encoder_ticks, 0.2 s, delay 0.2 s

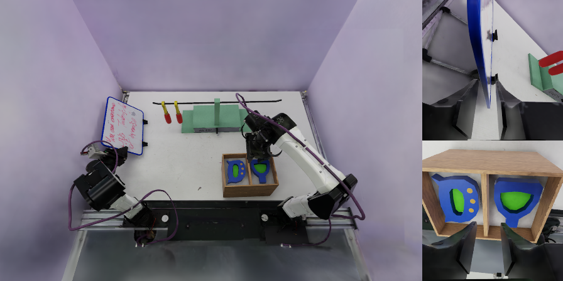R joints 34 81 87 -85 3 34, 188 -160 216, 19 7 -98, 2 -100 -7, 33. L joints 47 90 14 64 44 -33, 308 442 96, 99 3 -14, 12 -76 65, 25. Camera -165 7 950, 52 1 -86, 0 -100 -1
2440,2967,3035,1086,2080,2431,33,2584,3069,2209,2780,2553,1672,25

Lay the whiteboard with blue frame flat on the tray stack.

2286,2807,2926,1177,2126,2256,39,2583,3069,2210,2781,2550,1671,0
